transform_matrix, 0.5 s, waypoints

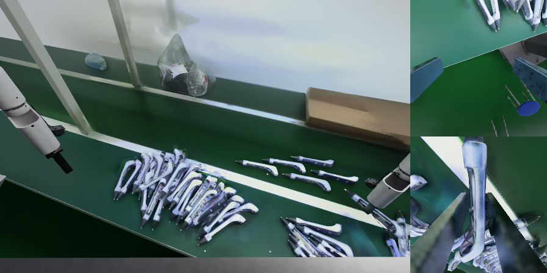R 337 -562 68, -9 -2 -100, 50 -87 -3, 21. L 411 430 237, -6 -3 -100, -63 -78 6, 94. Base. Camera 59 0 709, 69 -1 -72, 0 -100 1
right matrix: 0.864 0.495 -0.094 0.337 0.496 -0.868 -0.015 -0.562 -0.089 -0.034 -0.995 0.068; gripper: 0.021
left matrix: 0.776 -0.628 -0.055 0.411 -0.630 -0.776 -0.028 0.430 -0.026 0.056 -0.998 0.237; gripper: 0.094
base: 0.000 0.000 0.000

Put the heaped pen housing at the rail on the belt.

right matrix: 0.724 0.687 -0.070 0.363 0.687 -0.726 -0.021 -0.576 -0.065 -0.033 -0.997 0.065; gripper: 0.000
left matrix: 0.777 -0.627 -0.055 0.411 -0.629 -0.777 -0.027 0.430 -0.026 0.056 -0.998 0.237
